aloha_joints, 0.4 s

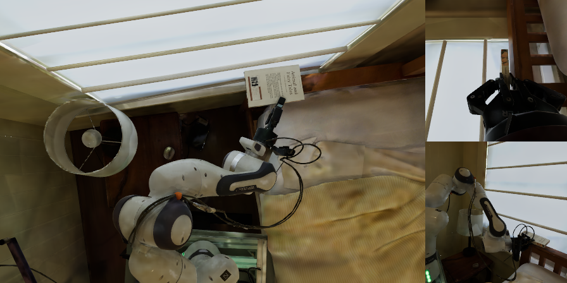R joints 46 46 -59 -141 -165 110 125, 607 -239 145, 94 -35 1, 2 0 -100, 21. Camera 395 -7 1348, 5 0 -100, 6 -100 0
[0.795, 0.805, -1.038, -2.454, -2.882, 1.913, 2.174, 0.24]

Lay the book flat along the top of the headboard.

[0.798, 0.805, -1.036, -2.459, -2.872, 1.911, 2.175, 0.00]
